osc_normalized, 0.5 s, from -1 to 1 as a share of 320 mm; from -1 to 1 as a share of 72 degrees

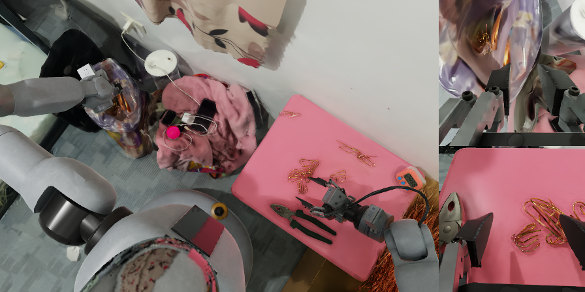R 337 -168 683, -3 79 -61, 100 3 0, 67. L 267 564 467, 24 25 -94, 89 -44 11, 29. Camera 154 7 1669, 14 10 -98, 58 -81 0

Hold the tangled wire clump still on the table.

[-0.001, 0.000, 0.003, 0.000, 0.000, 0.000, -0.38, 0.117, -0.369, 0.214, -0.068, -0.086, -0.080, 0.39]
